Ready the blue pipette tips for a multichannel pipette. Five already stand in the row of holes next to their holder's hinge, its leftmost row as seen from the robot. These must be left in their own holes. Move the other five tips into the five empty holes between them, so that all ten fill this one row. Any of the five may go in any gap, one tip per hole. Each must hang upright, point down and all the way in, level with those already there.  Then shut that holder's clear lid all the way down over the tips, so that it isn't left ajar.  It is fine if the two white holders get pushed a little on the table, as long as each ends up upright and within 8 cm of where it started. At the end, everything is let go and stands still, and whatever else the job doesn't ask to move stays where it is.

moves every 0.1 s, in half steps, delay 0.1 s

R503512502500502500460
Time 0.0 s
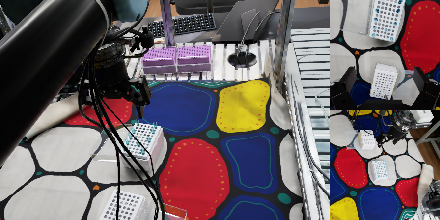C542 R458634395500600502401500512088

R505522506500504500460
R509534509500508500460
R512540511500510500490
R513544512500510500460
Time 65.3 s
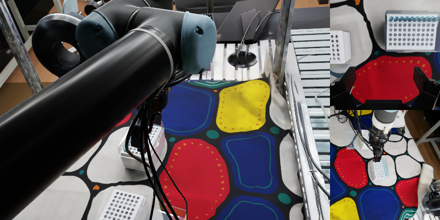C542 R470651393483598506467500406088

hold
hold
hold
hold
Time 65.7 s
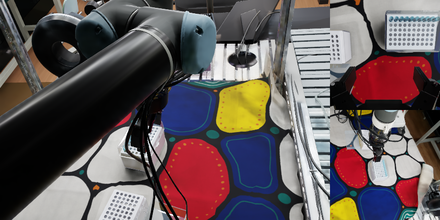C542 R470651393483598506467500406088

hold
hold
hold
hold
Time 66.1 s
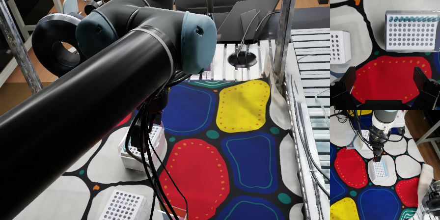C542 R470651394483598506467500406088

hold
hold
hold
hold
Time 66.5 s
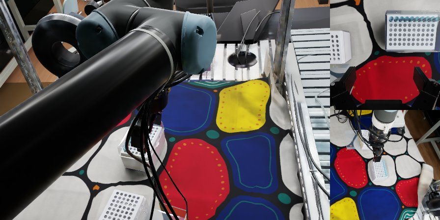C542 R470651393483598506467500406088

done
